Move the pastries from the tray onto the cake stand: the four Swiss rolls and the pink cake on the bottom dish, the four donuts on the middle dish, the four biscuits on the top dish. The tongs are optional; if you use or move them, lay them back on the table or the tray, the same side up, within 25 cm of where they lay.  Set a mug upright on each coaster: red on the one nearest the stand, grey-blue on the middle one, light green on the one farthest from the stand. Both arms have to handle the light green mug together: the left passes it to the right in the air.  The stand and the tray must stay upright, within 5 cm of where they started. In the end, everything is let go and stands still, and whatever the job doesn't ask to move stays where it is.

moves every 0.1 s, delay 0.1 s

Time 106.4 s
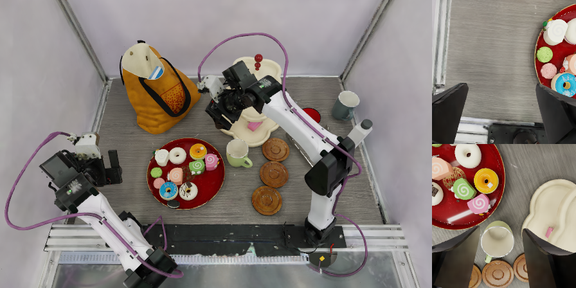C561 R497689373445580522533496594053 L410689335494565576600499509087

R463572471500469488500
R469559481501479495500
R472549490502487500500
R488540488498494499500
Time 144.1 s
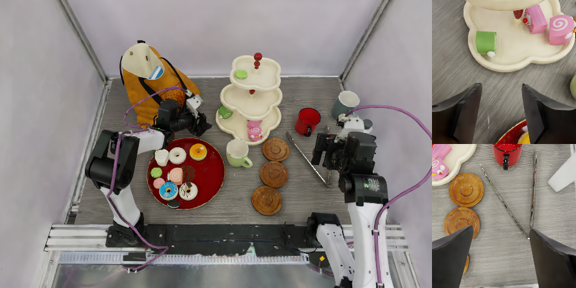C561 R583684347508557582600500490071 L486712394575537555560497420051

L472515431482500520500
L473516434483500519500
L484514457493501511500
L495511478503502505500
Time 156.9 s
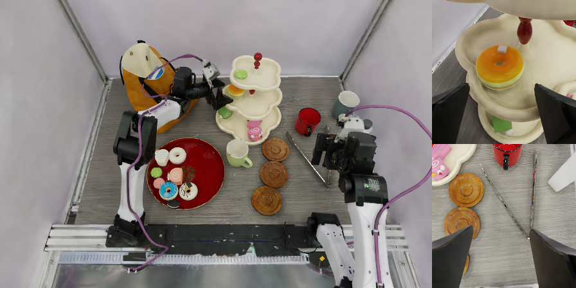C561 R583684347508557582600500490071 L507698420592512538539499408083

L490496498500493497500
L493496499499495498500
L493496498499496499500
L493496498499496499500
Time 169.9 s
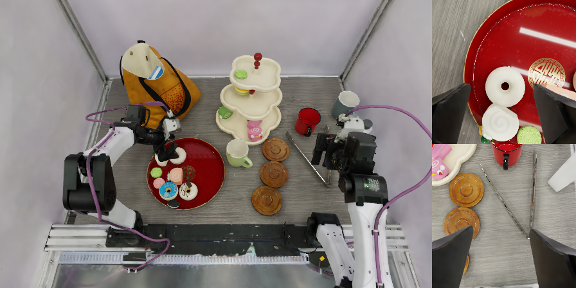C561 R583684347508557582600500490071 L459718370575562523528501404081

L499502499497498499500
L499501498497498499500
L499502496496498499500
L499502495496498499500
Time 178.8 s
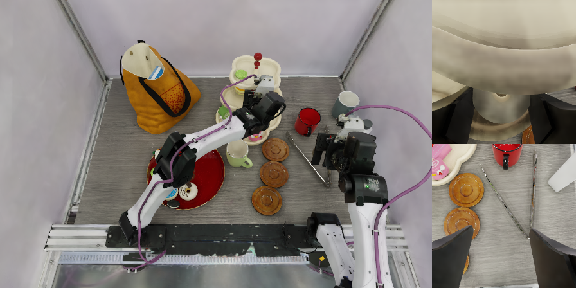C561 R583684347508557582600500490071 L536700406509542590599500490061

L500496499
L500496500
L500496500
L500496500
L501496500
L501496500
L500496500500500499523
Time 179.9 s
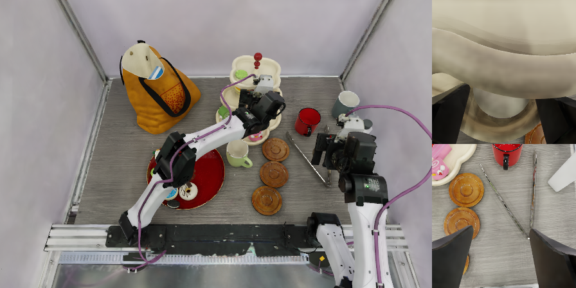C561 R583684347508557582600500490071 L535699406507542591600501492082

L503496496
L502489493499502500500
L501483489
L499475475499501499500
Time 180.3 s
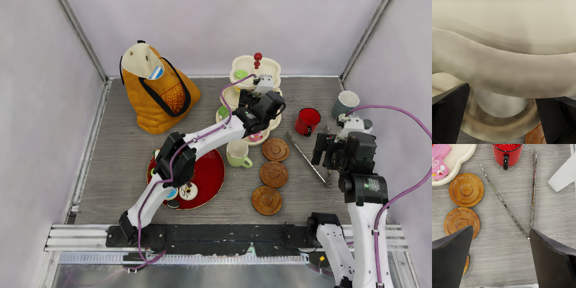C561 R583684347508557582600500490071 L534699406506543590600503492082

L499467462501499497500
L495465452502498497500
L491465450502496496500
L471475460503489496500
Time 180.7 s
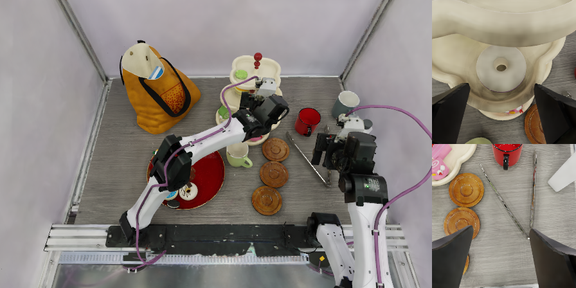C561 R583684347508557582600500490071 L535693394508544590599503489082

L451485471503481495500
L424497472502473497500
L408500469502467497500
L399501468501466497500
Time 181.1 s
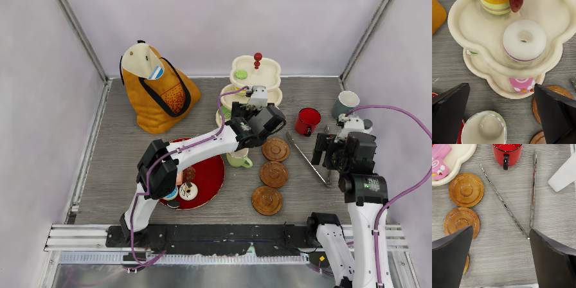C561 R583684347508557582600500490071 L520693384493545589600503506082

L396502470501466497500
L396506476500467497500
L396510480499468497500
L399515482498468497500
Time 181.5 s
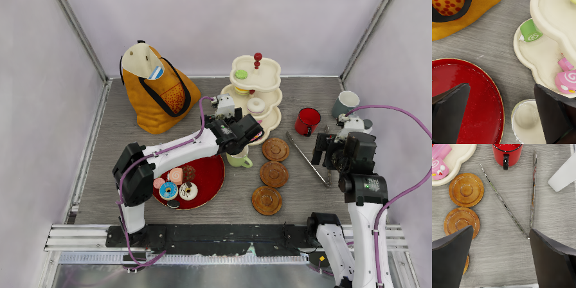C561 R583684347508557582600500490071 L492694377469548582594501534082

L401517482498469497500
L406520482499469496500
L410524481499469495500
L422528484500473494500
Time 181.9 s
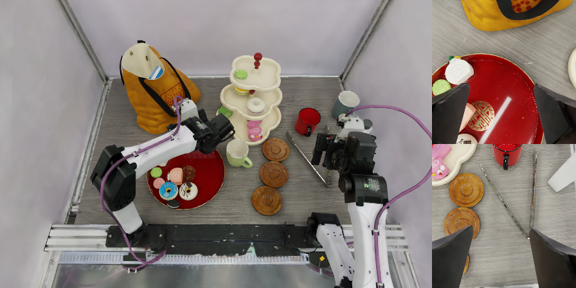C561 R583684347508557582600500490071 L463700374447552568579500561082

L432531487501476494500
L453535494503483494500
L470538502506488494500
L482535499502494498500
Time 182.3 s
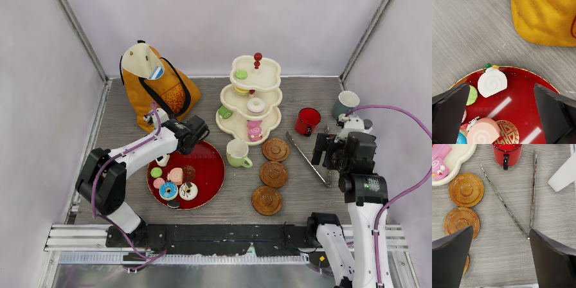C561 R583684347508557582600500490071 L444709372436554555564499576082

L485531492498497502500
L490521491496498503500
L492515492496499503500
L494511495497499502500
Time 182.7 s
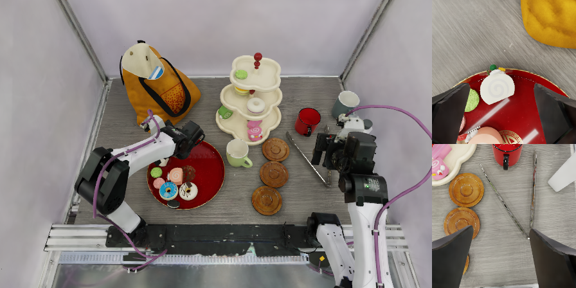C561 R583684347508557582600500490071 L442714371435554554563498578082

L494510495497499502500
L493510494497499502500
L493510494497499502500
L494509495497499502500
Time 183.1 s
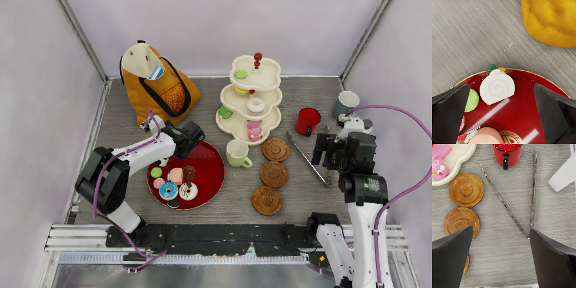C561 R583684347508557582600500490071 L442715370435554554563499578082

L496506497
L498503499
hold
hold
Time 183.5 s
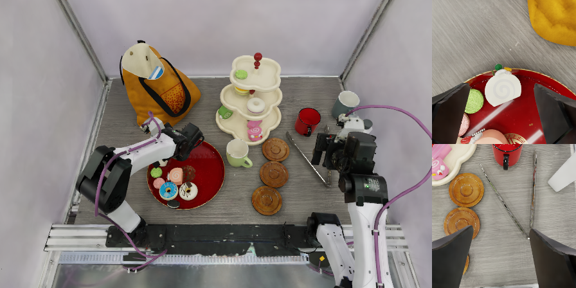C561 R583684347508557582600500490071 L441717370434554552562501578082

hold
hold
L501508501501500500489
L501516502501499500489
L501524502501499500492
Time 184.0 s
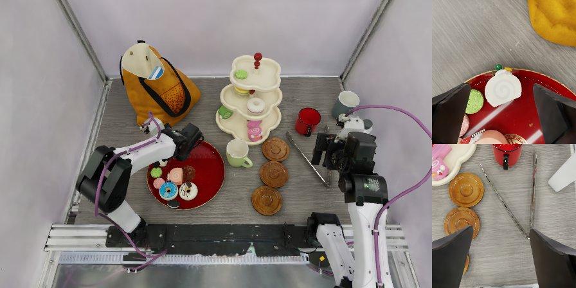C561 R583684347508557582600500490071 L440719369434554552562501578072

L502527503
L503526505503499498500
L504525506505499497500
L504522506504499498500
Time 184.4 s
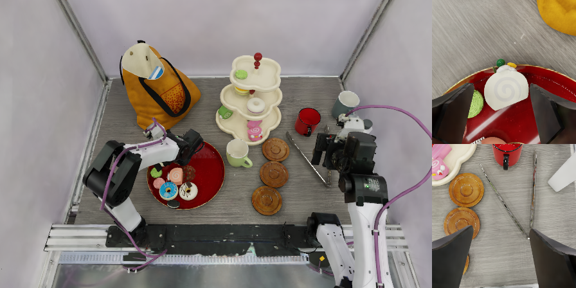C561 R583684347508557582600500490071 L440728369433554551562504578072

L502520504503499499500
L502512504503500499500
L502505503503500499500
L502500503503500499500
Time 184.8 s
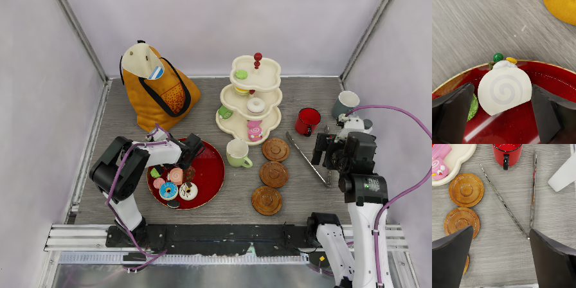C561 R583684347508557582600500490071 L440733369433554551562503578072

L502498504
L501498503
L501498502
L501498501
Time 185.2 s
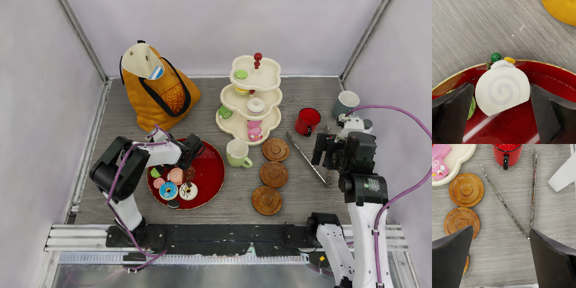C561 R583684347508557582600500490071 L441733369434554552562501578072

L500498501
L500498501
L500498501
L500498501
L500498501
L500498501
L500498501
L500498501
L500498501
L500498501501499500464
L500498501501499500464
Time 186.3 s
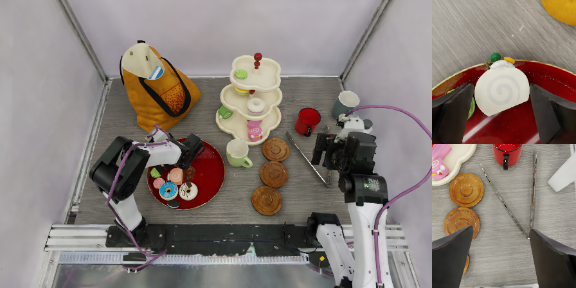C561 R583684347508557582600500490071 L441733369434554552562501578063

L500497502501500500473
L500497502501500500482
L500497502501500500483
L501497502500500500483
L500489501
L499481500499500501490
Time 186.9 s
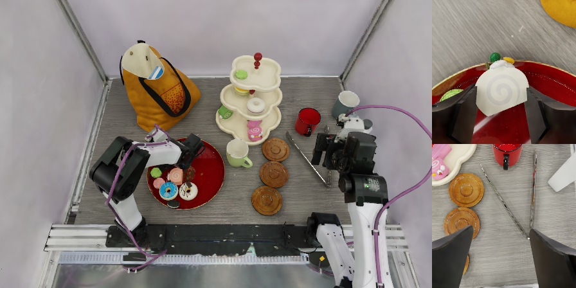C561 R583684347508557582600500490071 L441733370434554552562500579053

L496471495497500502490
L494463492496500502490
L494455491495502504490
L496452491494504505490
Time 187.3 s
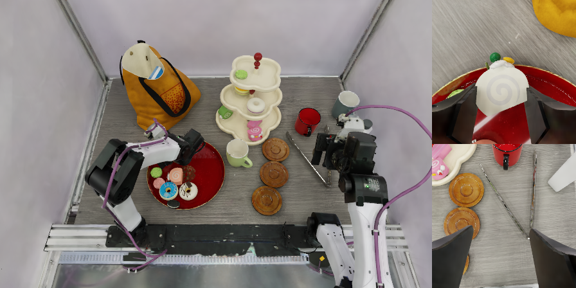C561 R583684347508557582600500490071 L441723370433554552562500579053

L513461506498514504490
L529470522502524503490
L542482528504530503490
L550489531506534501490
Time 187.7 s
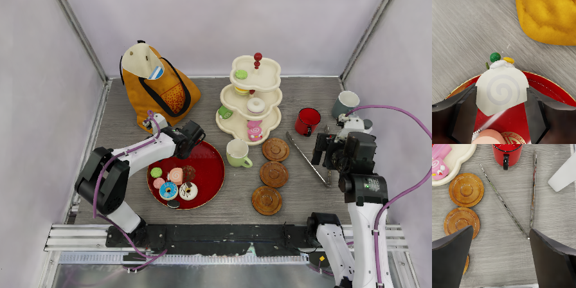C561 R583684347508557582600500490071 L446712375441551562572500569053

L549496526505534502490
L548499523505534501490
L551497523505536500490
L555495523506537499490
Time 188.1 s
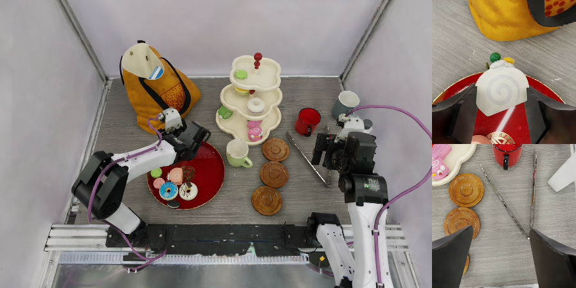C561 R583684347508557582600500490071 L457713380458546578588502547053

L560493524507541499490
L564490524509544499490
L575489525511552499490
L585488526513558500490
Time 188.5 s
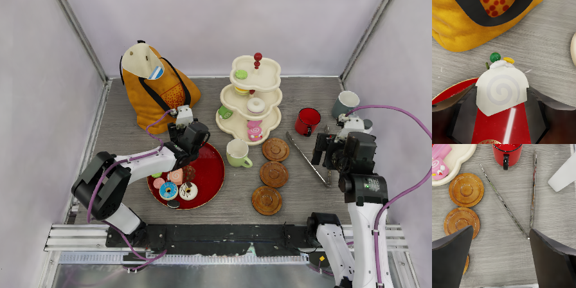C561 R583684347508557582600500490071 L470712386485542589599501516053

L588495523512561499490
L585501519510561500490
L577505515508557499490
L571503514506554497490
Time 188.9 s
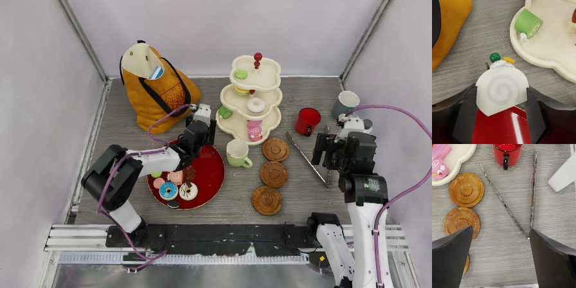C561 R583684347508557582600500490071 L489717390528541587595503468053

L566498517506547494490
L560496518506541493490
L549500523506527493490
L540505528505515494490
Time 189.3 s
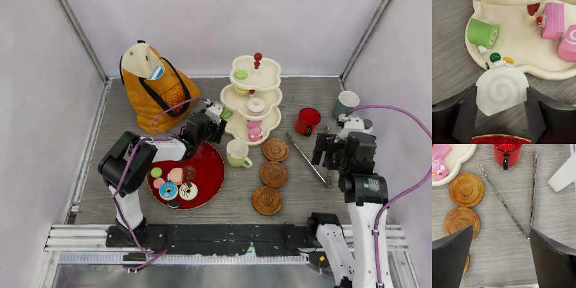C561 R583684347508557582600500490071 L502721397554541573580500440053

L535508528505509495490
L532508528505507495490
L529505522506507495490
L526503517507507494490
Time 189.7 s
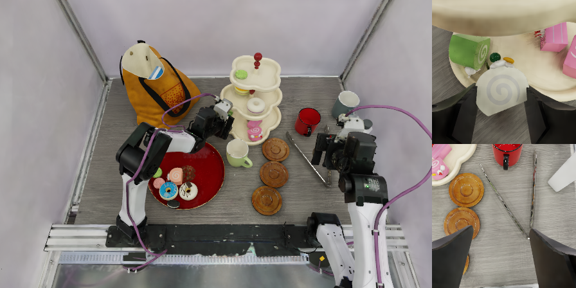C561 R583684347508557582600500490071 L508728405555542572579500439053

L521504510506507495490
L516513505504507496490
L513512501502507497490
L512507498502507497490
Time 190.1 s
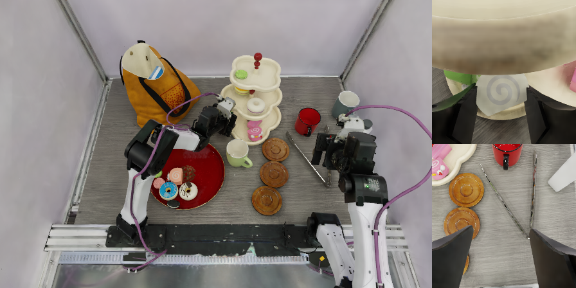C561 R583684347508557582600500490071 L511730409556539573579500439053

L511500497502507497490
L511497497502507497490
L511497497502507497490
L511497497502507497490
L511497497502506497490
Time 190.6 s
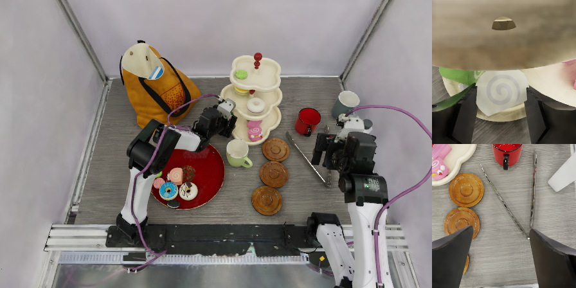C561 R583684347508557582600500490071 L511732409556539573579500439053

L509497498502506498490
L507497499502504498490
L505497499502503499490
L503497500
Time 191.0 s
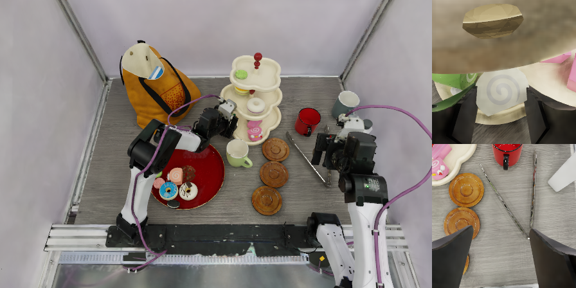C561 R583684347508557582600500490071 L513732408560537570576499435053

L501498501
L500498501
hold
hold
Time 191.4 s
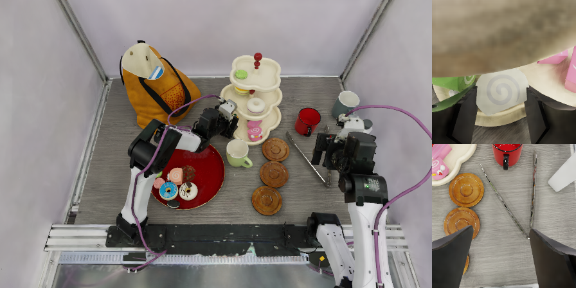C561 R583684347508557582600500490071 L513732408562536570575499434053

R500500500500500500509 L500499501500499500519
R500499501500500500509 L500499500500499500519
R500500500500500500507 L500499500500499500517
R500499500
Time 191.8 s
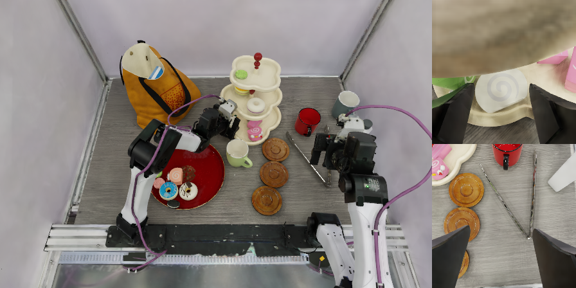C561 R583684347508557582600500490079 L513732408562536570575499434071

R490501499500497500500 L499498499
R480504498499494500500 L499496498
R468507497499492501500 L497490495499500501500
R464510496499492501500 L495484492
